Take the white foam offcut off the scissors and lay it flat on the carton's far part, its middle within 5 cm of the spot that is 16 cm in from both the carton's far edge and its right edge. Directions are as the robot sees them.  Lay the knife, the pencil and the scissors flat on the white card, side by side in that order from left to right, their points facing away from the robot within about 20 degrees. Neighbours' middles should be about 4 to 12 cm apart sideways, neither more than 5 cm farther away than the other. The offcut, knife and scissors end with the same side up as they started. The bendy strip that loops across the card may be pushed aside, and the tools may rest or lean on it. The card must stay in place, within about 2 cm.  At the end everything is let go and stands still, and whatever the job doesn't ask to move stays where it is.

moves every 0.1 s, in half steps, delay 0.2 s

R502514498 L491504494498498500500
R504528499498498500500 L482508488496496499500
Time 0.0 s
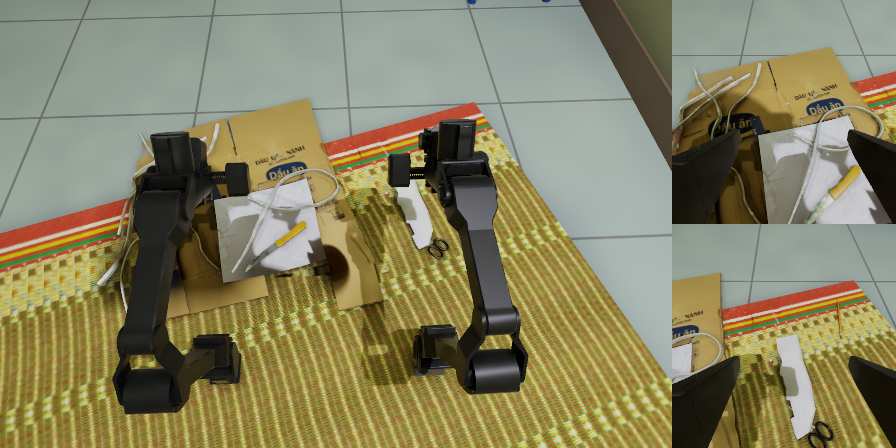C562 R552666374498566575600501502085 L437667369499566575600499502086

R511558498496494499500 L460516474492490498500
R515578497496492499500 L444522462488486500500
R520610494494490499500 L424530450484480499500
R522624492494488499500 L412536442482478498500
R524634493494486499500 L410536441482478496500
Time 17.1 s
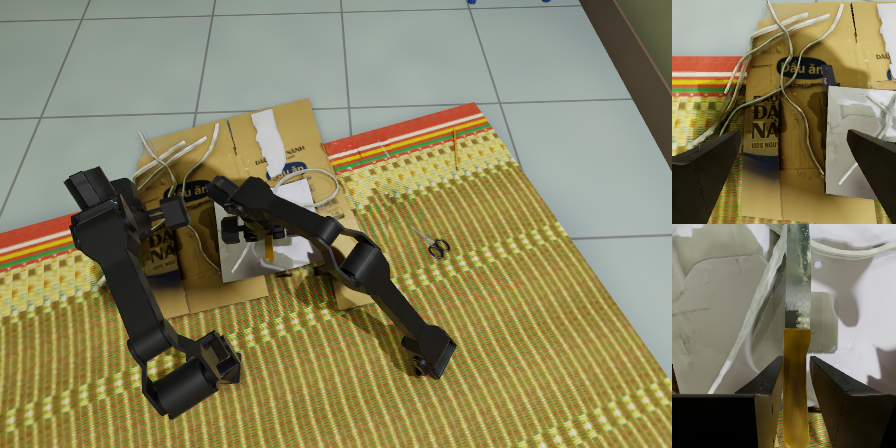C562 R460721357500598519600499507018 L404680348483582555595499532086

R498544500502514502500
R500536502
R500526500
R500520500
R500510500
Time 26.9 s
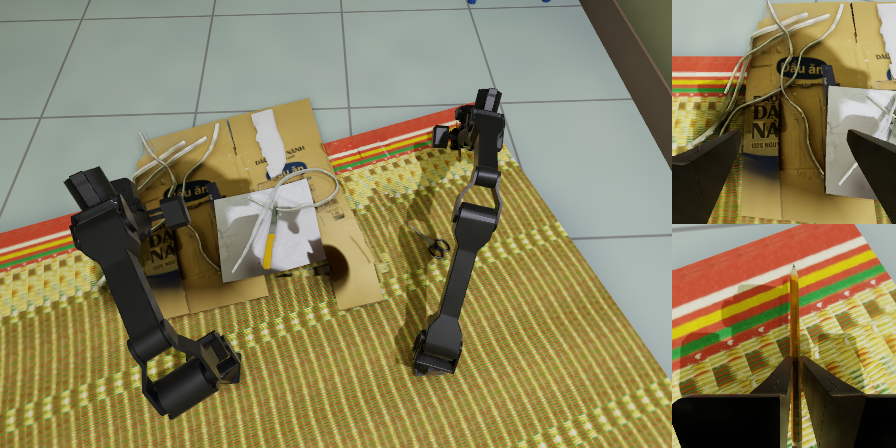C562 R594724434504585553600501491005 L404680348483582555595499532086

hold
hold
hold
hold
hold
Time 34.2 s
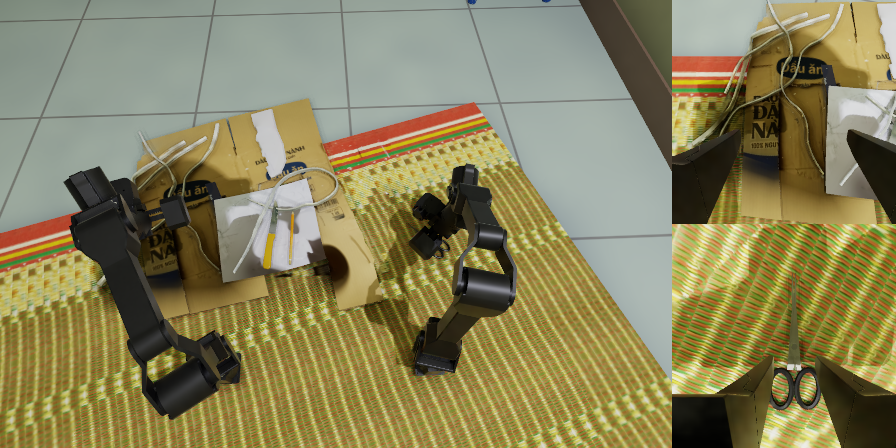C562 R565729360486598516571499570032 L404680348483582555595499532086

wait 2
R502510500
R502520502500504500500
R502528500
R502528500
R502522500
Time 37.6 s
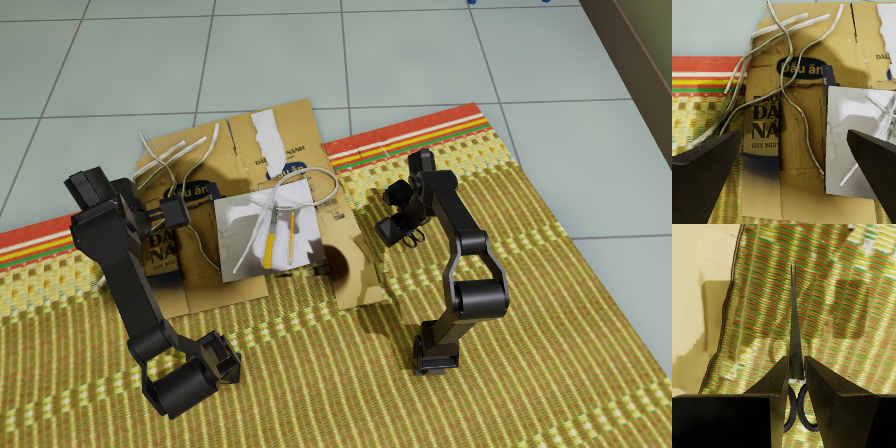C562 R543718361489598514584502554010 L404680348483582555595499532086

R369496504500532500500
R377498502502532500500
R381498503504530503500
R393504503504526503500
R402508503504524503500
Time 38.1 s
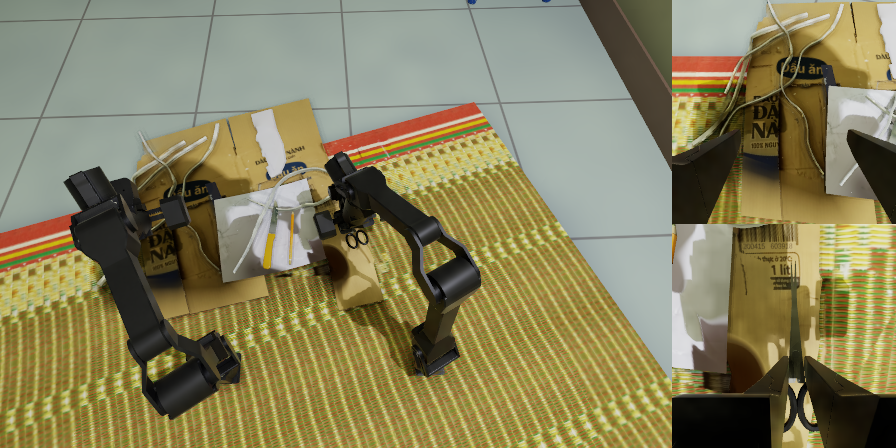C562 R510718361494599516596501529010 L404680348483582555595499532086

R418520502504522501500
R428528502504518501500
R455538503504512501500
R473544503502506502500
R490542500
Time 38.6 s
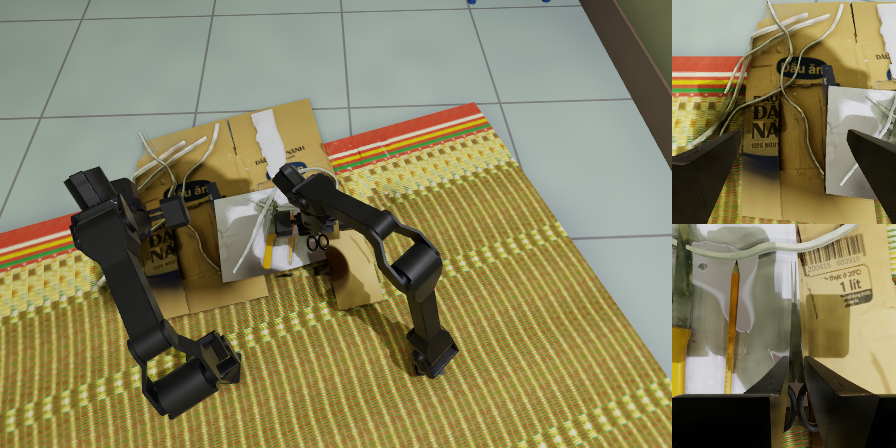C562 R489723362497598520599501511010 L404680348483582555595499532086

R496538499
R500526500
R500518500
R500508498
hold
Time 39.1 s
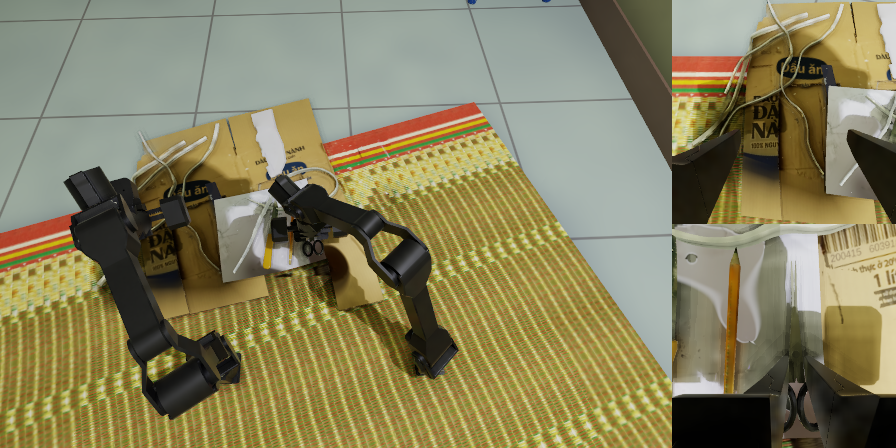C562 R487731362496598521600502510010 L404680348483582555595499532086

hold
hold
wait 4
R500502500500500500516
R500500500500500500516
R500486500500500500511
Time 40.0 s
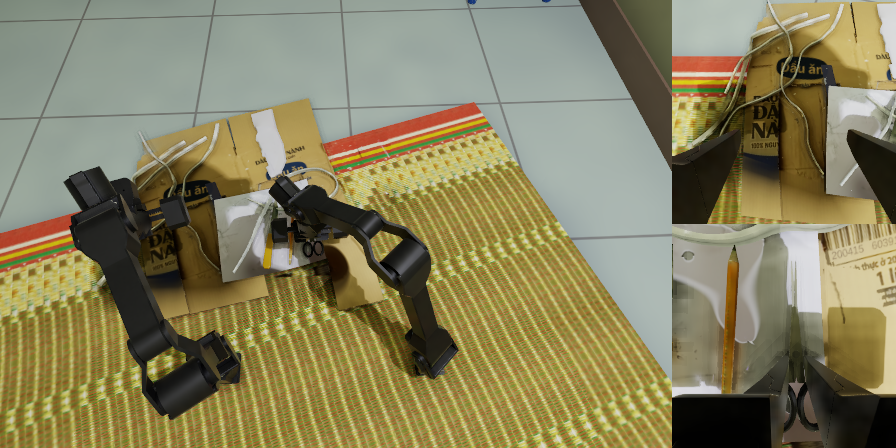C562 R487732362497598521600502510012 L404680348483582555595499532086

R500474502
R508448491502500502500
R514428480
R538418454504498511500
R554416435505498517500
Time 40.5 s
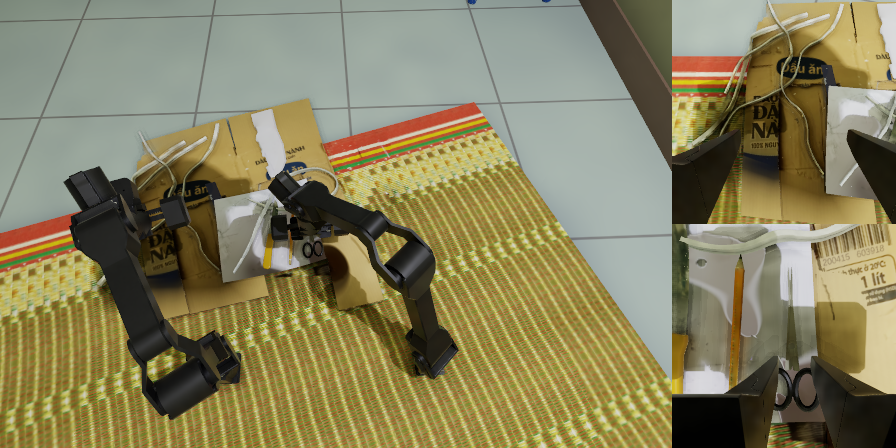C562 R488725361496598521600502510025 L404680348483582555595499532086

R562428427506498520500
R561436429507498518500
R553452437504498513500
R543460449504498513500
R529474467502498509500
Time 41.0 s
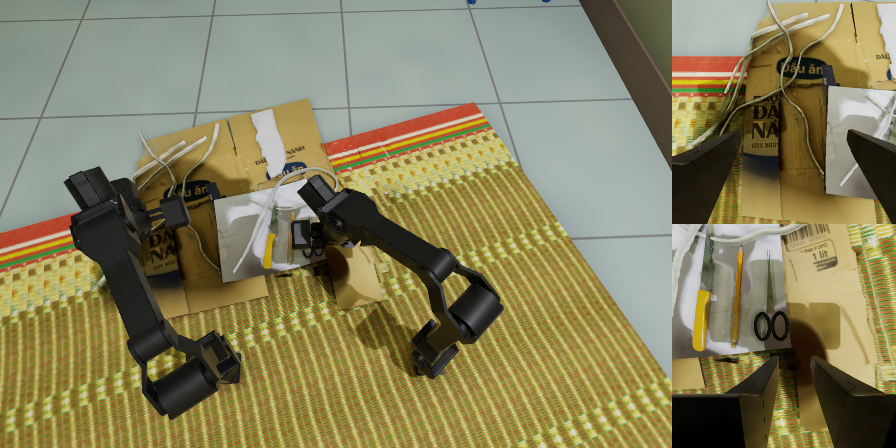C562 R501706346483595526598515511025 L404680348483582555595499532086

R516484479503498507500
R508492489
R503498495
hold
hold
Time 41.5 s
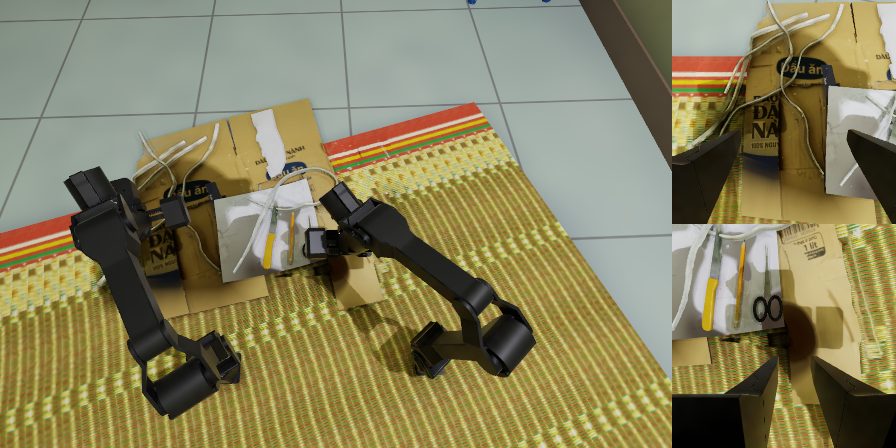C562 R506700339477593527597521512025 L404680348483582555595499532086

hold
hold
hold
hold
hold
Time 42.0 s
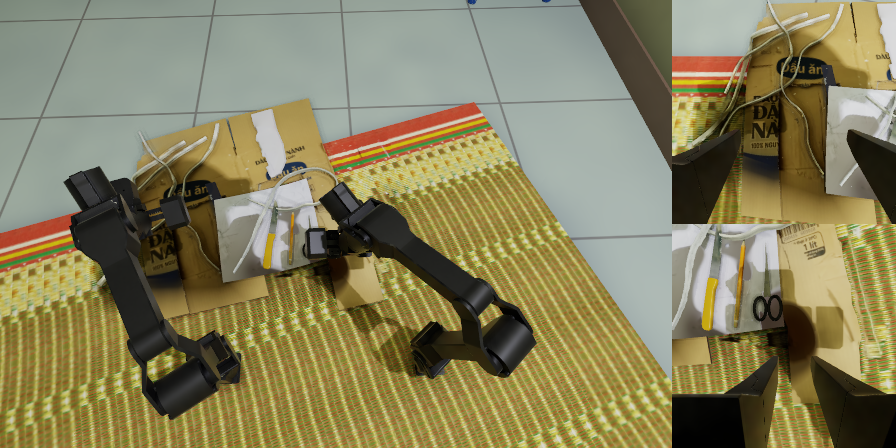C562 R506701339477593527597521512025 L404680348483582555595499532086

hold
hold
hold
hold
hold
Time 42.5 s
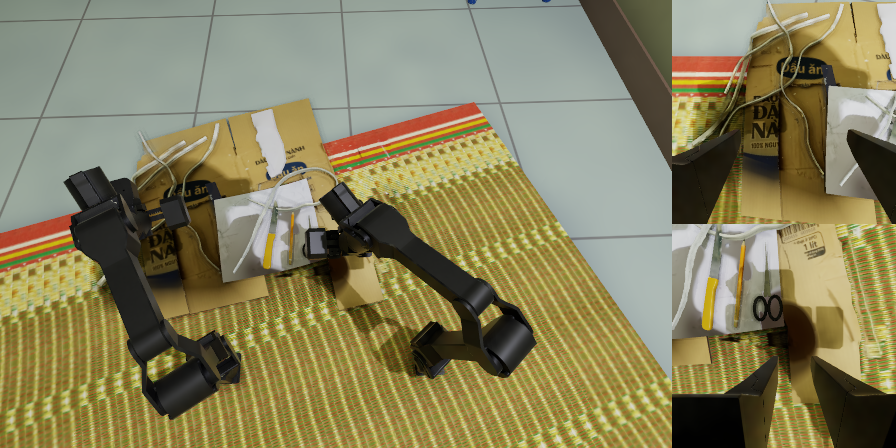C562 R506700339477593527597521512025 L404680348483582555595499532086

hold
hold
hold
hold
hold
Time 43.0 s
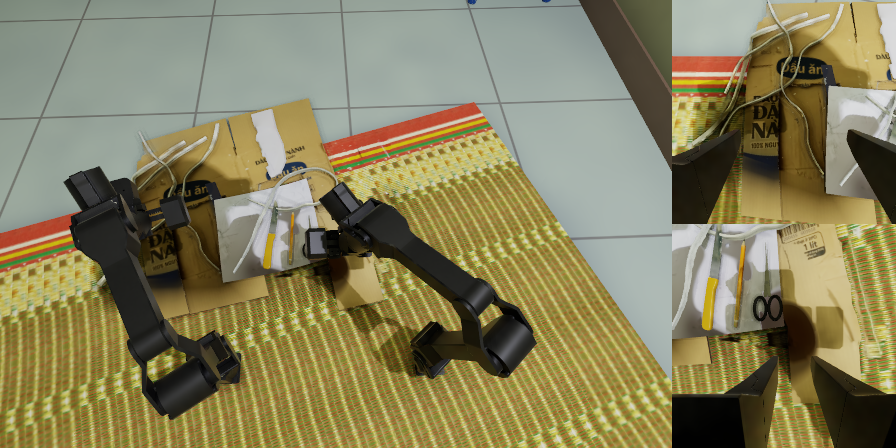C562 R506700339477593527597521512025 L404680348483582555595499532086

done
